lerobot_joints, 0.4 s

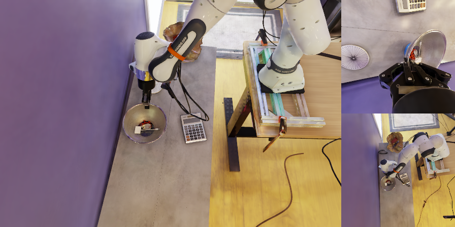R joints 9 34 6 -110 28 147 -7, 618 199 103, 3 33 -94, 4 94 33, 8. Camera 502 736 1058, 1 -46 -89, -100 -3 1
{"j1.pos": 8.6, "j2.pos": 34.4, "j3.pos": 5.7, "j4.pos": -109.5, "j5.pos": 28.3, "j6.pos": 147.2, "j7.pos": -6.7, "grip.pos": 10}

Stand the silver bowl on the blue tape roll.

{"j1.pos": 6.8, "j2.pos": 36.0, "j3.pos": 6.9, "j4.pos": -108.4, "j5.pos": 29.7, "j6.pos": 146.3, "j7.pos": -9.0, "grip.pos": 1}
